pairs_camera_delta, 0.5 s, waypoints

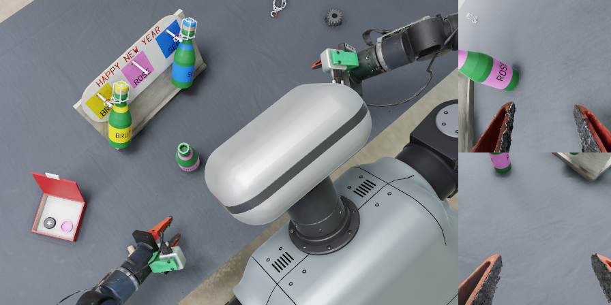R 200 -152 930, -71 22 67, -7 -97 24, 68. L -130 172 967, 52 -54 66, 31 84 44, 45. Camera 1064, 0 -24 -97

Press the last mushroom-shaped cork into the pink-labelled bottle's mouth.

R: position x=+0 y=+0 z=+0 rotation rx=-0.1 ry=+0.0 rz=+0.0 grip=+1 | L: position x=-17 y=+49 z=-1 rotation rx=-2.5 ry=-26.4 rz=+23.7 grip=-1
